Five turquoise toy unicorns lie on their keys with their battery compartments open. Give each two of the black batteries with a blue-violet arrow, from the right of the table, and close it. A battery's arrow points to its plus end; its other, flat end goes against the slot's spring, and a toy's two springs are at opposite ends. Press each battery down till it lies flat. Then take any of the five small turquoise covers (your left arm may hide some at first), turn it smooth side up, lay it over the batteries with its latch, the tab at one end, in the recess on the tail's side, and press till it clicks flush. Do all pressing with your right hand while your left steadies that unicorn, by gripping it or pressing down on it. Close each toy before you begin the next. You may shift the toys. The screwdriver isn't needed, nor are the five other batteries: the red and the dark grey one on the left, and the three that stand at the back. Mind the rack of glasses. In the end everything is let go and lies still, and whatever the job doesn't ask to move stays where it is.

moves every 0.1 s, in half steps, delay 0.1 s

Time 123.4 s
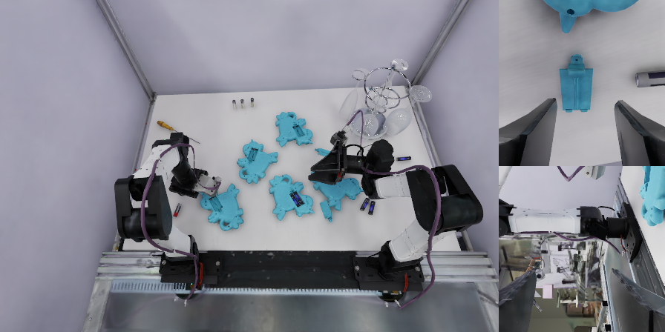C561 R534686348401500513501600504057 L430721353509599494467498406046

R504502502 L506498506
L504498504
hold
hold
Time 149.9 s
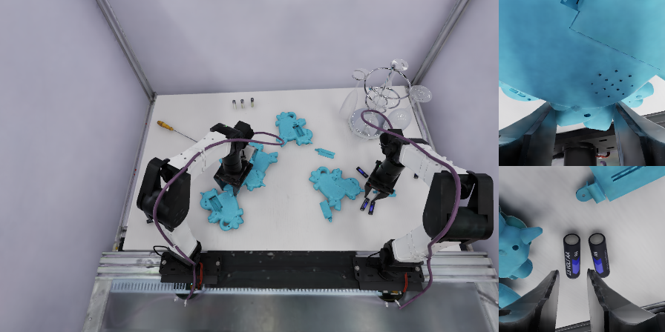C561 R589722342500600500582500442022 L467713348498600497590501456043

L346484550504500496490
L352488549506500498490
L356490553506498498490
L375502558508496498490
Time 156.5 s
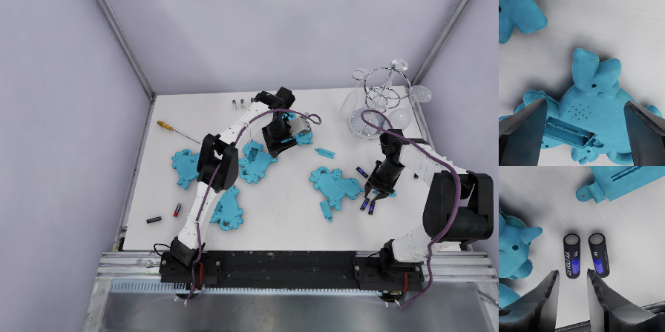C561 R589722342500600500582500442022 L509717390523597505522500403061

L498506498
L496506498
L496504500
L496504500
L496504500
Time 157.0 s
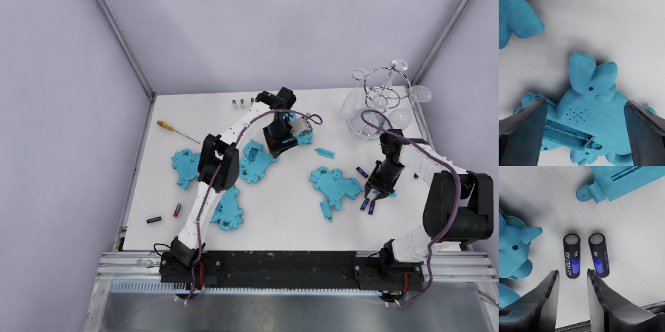C561 R589722342500600500582500442022 L510717389523597504522499402061

hold
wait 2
L502512494502502500500
L505522488506504500500
L506534490506504500500
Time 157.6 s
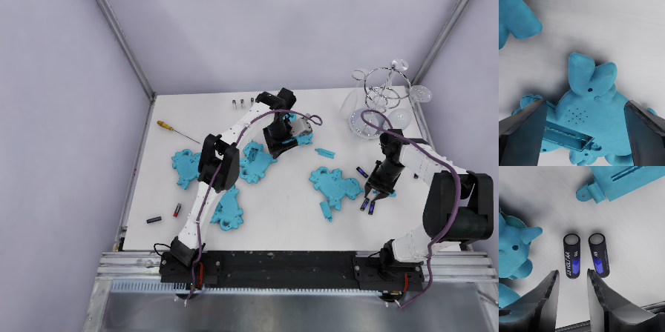C561 R589722342500600500582500442022 L509719389522597503522498402061

L510522500510502496500
L517508517518502491500
L515512521517500489500
L513500519516500491500
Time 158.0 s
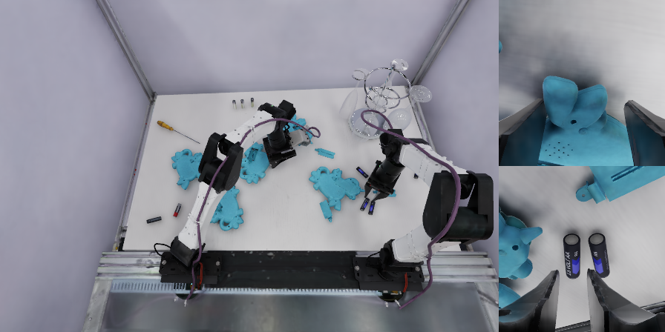C561 R589722342500600500582500442022 L508729385520598500520495402061

L500500500500500500500
L500500500
hold
hold
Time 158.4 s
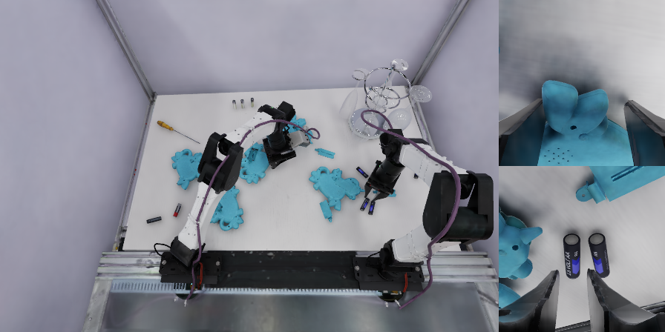C561 R589722342500600500582500442022 L508730385521598500520496402061

L508494510504500498500
L515488519508500494500
L515488519508500494500
L511488517508500494500
L511490515508500494500
L511492513506500496500
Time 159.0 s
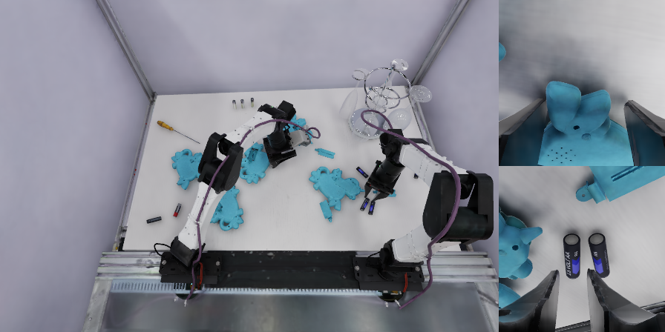C561 R589722342500600500582500442022 L509729386521598501520497402061

L511492511506500496500
L508492510506500496500
L506492510506500496500
L506494510
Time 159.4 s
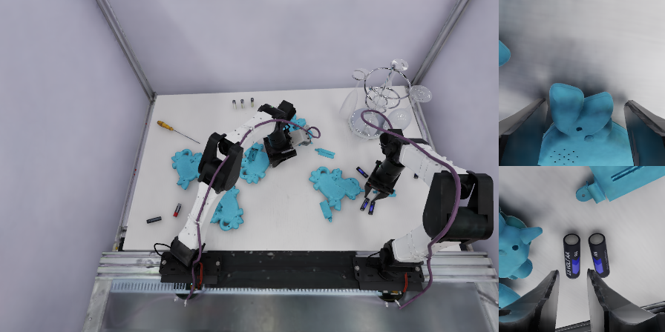C561 R589722342500600500582500442022 L510729387522598502520498402061

L502494506
L502494502
L500494500
L500494498
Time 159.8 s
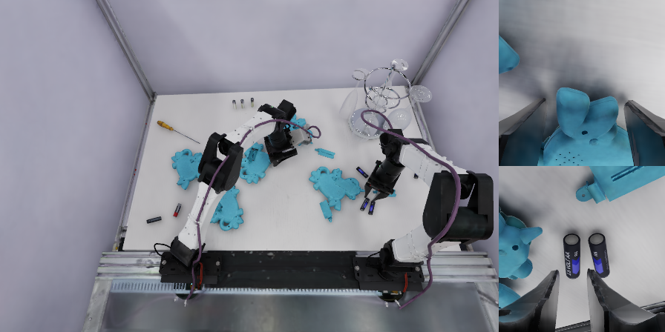C561 R589722342500600500582500442022 L510729388523597504520499402061

L498494498
L500494498
L498496498
L500496498
L498496498
L498496498
L498496498
L500496498
L500494500
L500496500
hold
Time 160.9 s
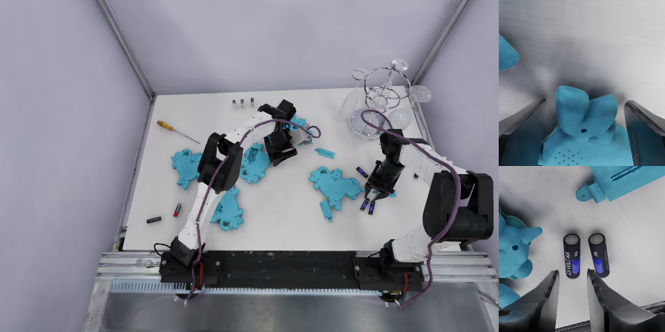C561 R589722342500600500582500442022 L510729388523597504520499402061

hold
hold
hold
L500502500498500500460
L500502500498500500460
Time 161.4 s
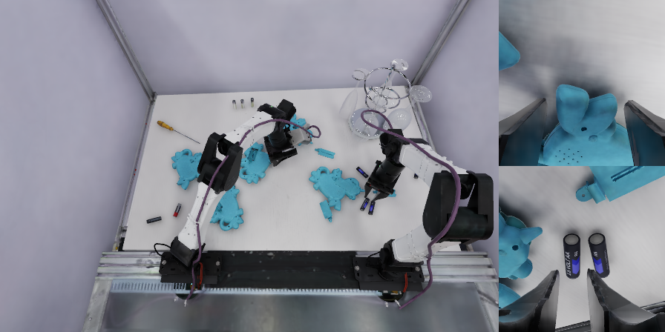C561 R589722342500600500582500442022 L510729388523597504520499402056

L500500500498500500460
L500500500500500500460
L500500500500500500460
L500500500500500500460
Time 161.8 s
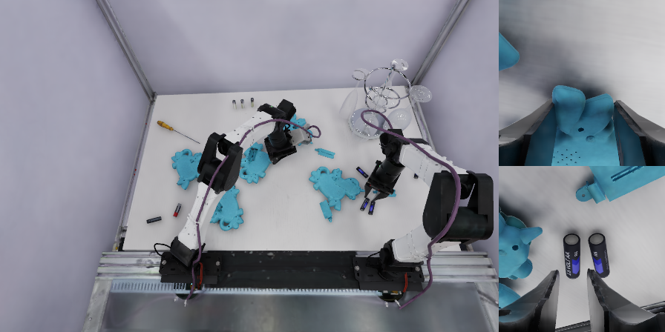C561 R589722342500600500582500442022 L510729388524597504520499402043

L496482492496502504490
L489460485492502506490
L497430476494514504490
L503412474496526504490
L527412445500546502490
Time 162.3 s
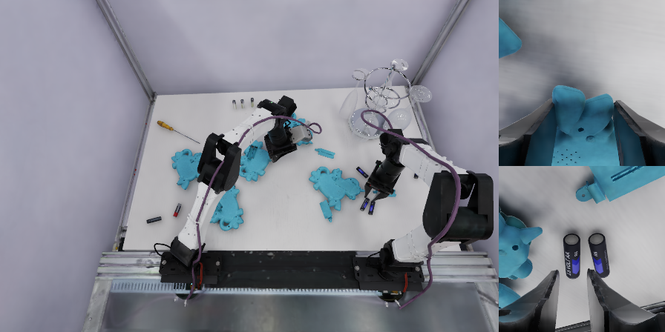C561 R589722342500600500582500442022 L510723387523597502517498402043

L552412419504560500490
L570444384502568500490
L580464370504570498490
L564496383502562498490
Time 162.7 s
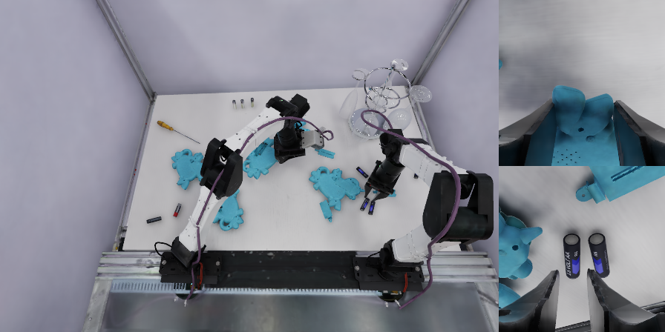C561 R589722342500600500582500442022 L519712376524597497490500401043

L550522407502552500490
L528540449502534500490
L509550476502520502490
L500534496502510500490
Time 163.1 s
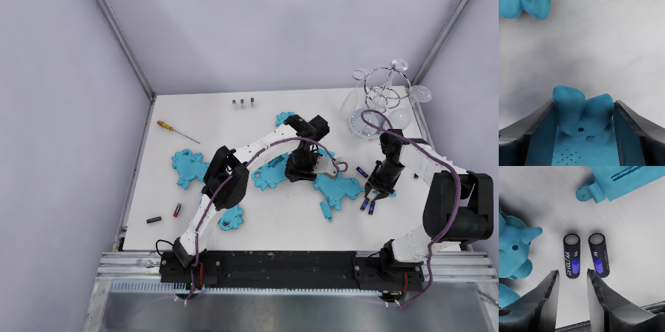C561 R589722342500600500582500442022 L527715359521597489464497407043

L500512504504504498490
L504498508506502496490
L502496506
L500496502
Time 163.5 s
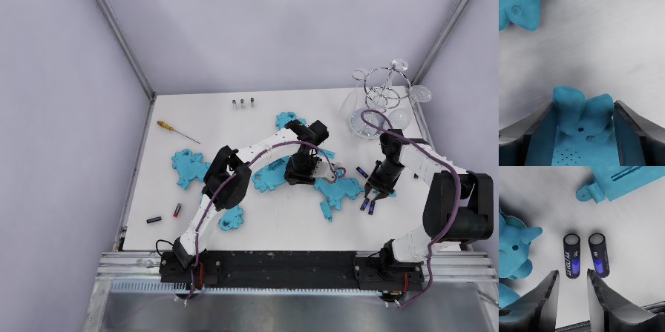C561 R589722342500600500582500442022 L527719359521597488461497408043

L498496502
L498496500
L498496502
hold
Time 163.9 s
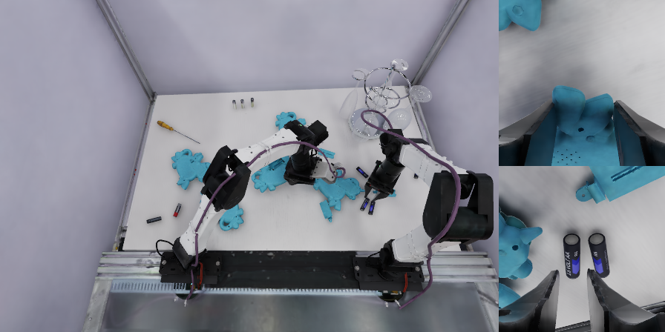C561 R589722342500600500582500442022 L527718359522597489461498408043

hold
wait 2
L498522502
L496542504500500504490
L496556502
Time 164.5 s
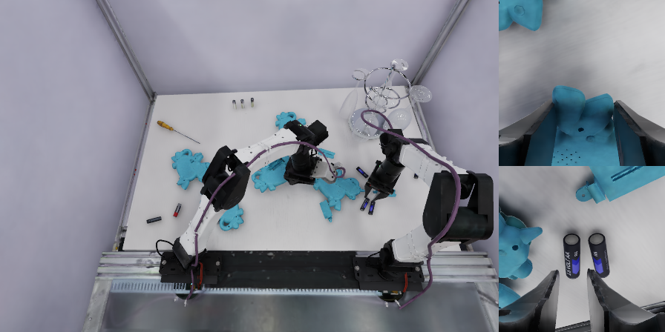C561 R589722342500600500582500442022 L527719359522597489461498408043

L498558504
L500558504
L500556504
L498548504
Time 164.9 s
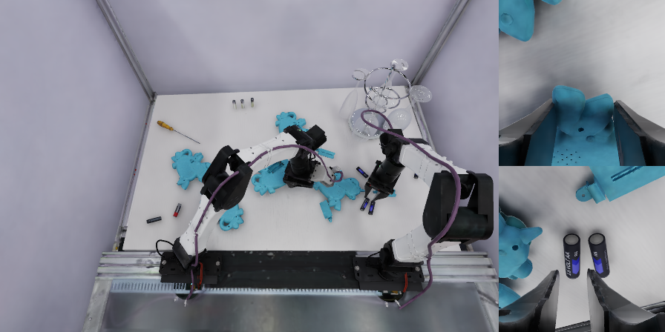C561 R589722342500600500582500442022 L527724359522597489461499408043

L498542504
L496536502498500506515
L494530500498500506515
L492528498496500506515
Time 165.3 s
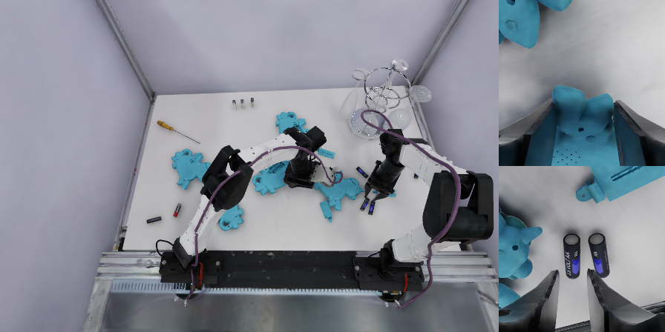C561 R589722342500600500582500442022 L528725359524597491461501408049

L492526498496500506500
L492514498496500506500
L492502496496500506500
L492484498496498506500
L494466498496498506500
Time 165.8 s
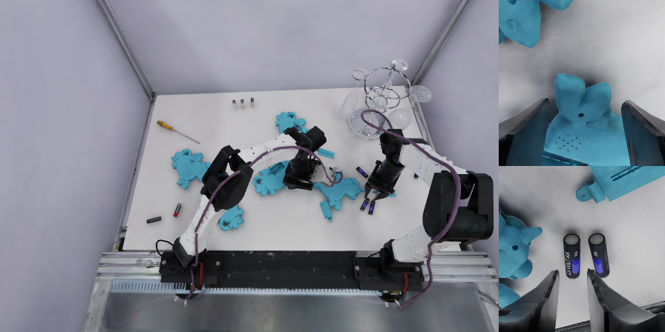C561 R589722342500600500582500442022 L527725359524597491461501408057

L496454500
L496454500
L494458506508494498500
L497460514518490491500
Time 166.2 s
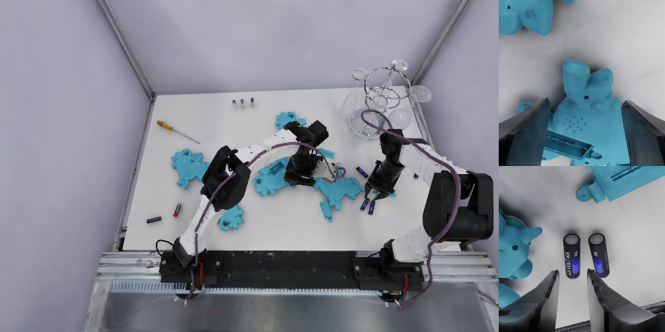C561 R589722342500600500582500442022 L528719360524597491461502408057

L489460517531484478500
L487460521541478470500
L479462523550472460460
L481458531556466449460
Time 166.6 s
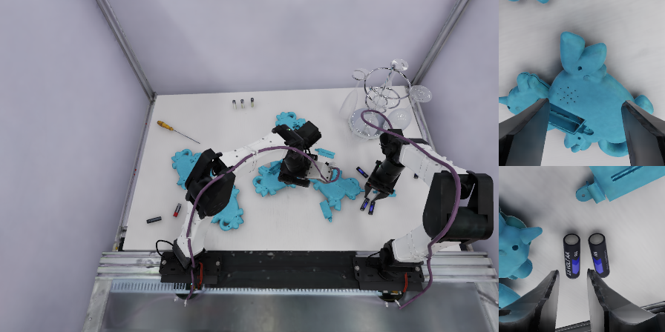C561 R589722342500600500582500442022 L523713359531595504466515407052

L475458531559462441463
L474454533561458435491
L471454531561458431494
L469452530559456427500
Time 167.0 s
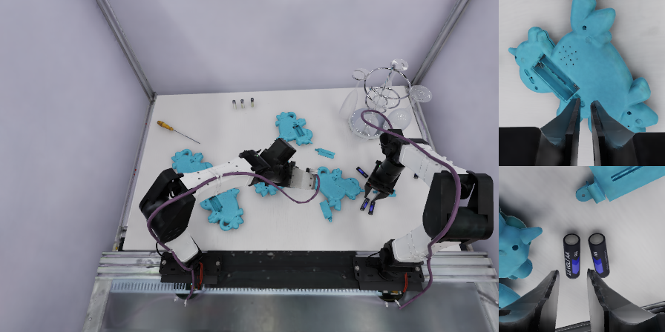C561 R589722342500600500582500442022 L513709357548582532485543411009

L471462525553460429500
L471468523547462432500
L481478523539468440500
L487486523532474448500
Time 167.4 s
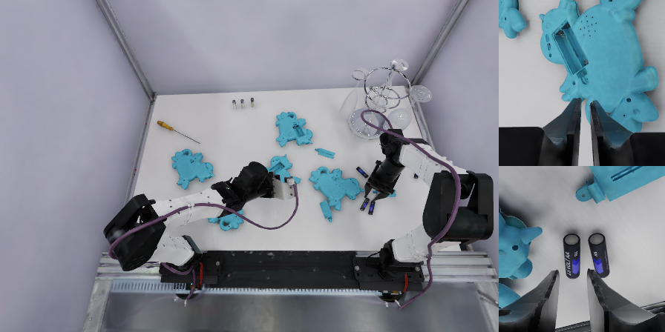C561 R589722342500600500582500442022 L504709355559558556512562423008

L497488522526478455500
L501488520522482461500
L503508516515486471500
L500534510505490482500
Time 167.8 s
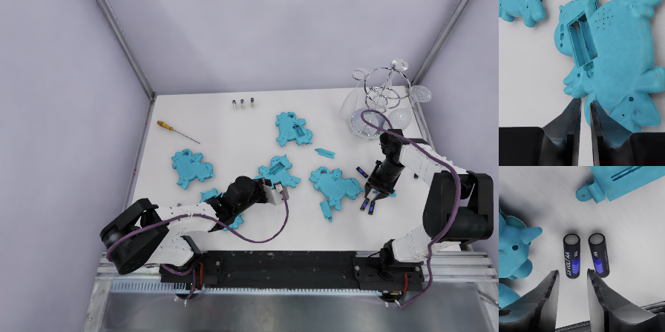C561 R589722342500600500582500442022 L500711356562542566528567431008

L502530508501492488500
L504514508502492490500
L509494512503494488500
L507492512504494490500
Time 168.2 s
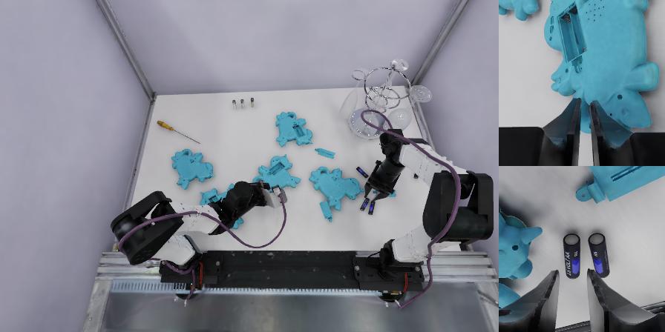C561 R589722342500600500582500442022 L500716356562540567531567432008

L502500510502494492500
L504504506500496494500
L502506504500496496500
L500502504
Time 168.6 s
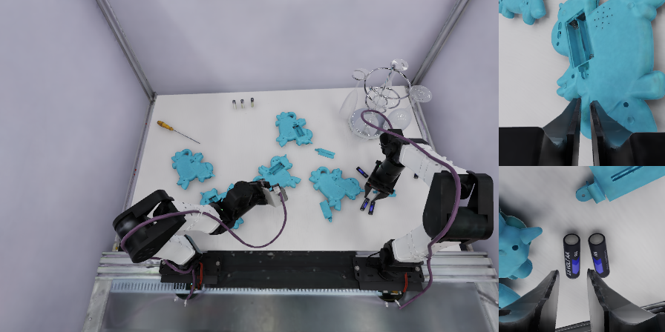C561 R589722342500600500582500442022 L501715357562538568533567433008

hold
hold
hold
L498504498
